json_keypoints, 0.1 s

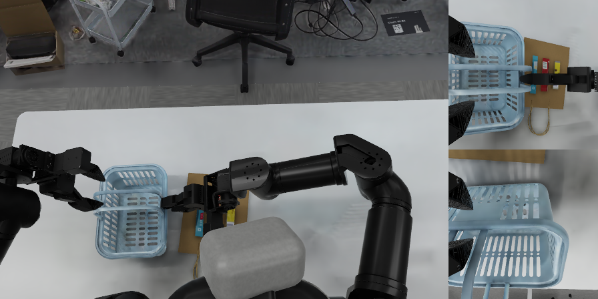R 315 206 154, -2 70 -71, -1 71 70, 37. L 314 349 330, 1 -43 -90, -100 -2 0, 56. Camera 23 32 1295, 38 1 -92, -2 -100 -1
{"right": {"points": [317.4, 121.4, 239.0, 315.5, 185.6, 133.7, 315.1, 226.2, 174.0]}, "left": {"points": [313.9, 400.4, 438.7, 276.6, 348.1, 330.5, 352.4, 349.7, 330.1]}}

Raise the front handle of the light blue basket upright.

{"right": {"points": [320.7, 93.5, 268.7, 319.8, 150.2, 155.6, 318.8, 206.6, 212.2]}, "left": {"points": [313.9, 425.3, 453.3, 275.5, 372.9, 344.7, 355.8, 375.3, 344.9]}}
